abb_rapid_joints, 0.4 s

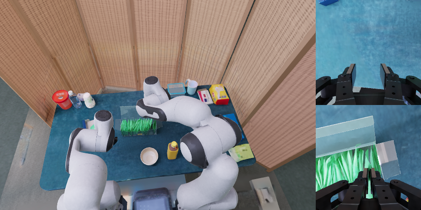R joints -1 10 27 -122 -7 131 -5, 514 -15 197, 1 -1 -100, -17 -98 0, 3. L joints 14 -40 -22 -168 -4 129 -51, 298 258 203, -2 18 -98, 10 -98 -18, 36. Camera -126 -22 1228, 57 -2 -82, -2 -100 2
T_ROB_R: MoveAbsJ [-1.0,10.2,26.6,-122.1,-7.2,131.5,-5.3], vmax, fine, tool0;
T_ROB_R: g_MoveTo 3.5;
T_ROB_L: MoveAbsJ [14.2,-40.1,-21.9,-168.3,-4.3,128.7,-51.2], vmax, fine, tool0;
T_ROB_L: g_MoveTo 36.1;

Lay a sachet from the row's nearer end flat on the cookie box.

T_ROB_R: MoveAbsJ [-2.3,8.1,28.0,-122.5,-5.0,129.1,-7.4], vmax, fine, tool0;
T_ROB_R: g_MoveTo 0.4;
T_ROB_L: g_MoveTo 35.9;
